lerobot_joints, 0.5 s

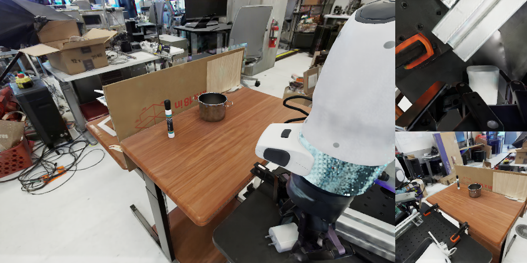R joints 46 18 -7 -167 -21 185 -1, 226 216 -3, 0 0 -100, -88 48 0, 39. Camera 199 449 347, 63 -52 -58, -65 -76 -2
{"j1.pos": 45.8, "j2.pos": 18.1, "j3.pos": -7.5, "j4.pos": -166.7, "j5.pos": -21.0, "j6.pos": 185.2, "j7.pos": -1.1, "grip.pos": 45}

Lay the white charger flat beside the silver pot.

{"j1.pos": 20.8, "j2.pos": -3.4, "j3.pos": 15.5, "j4.pos": -170.9, "j5.pos": 3.0, "j6.pos": 167.7, "j7.pos": -21.1, "grip.pos": 1}
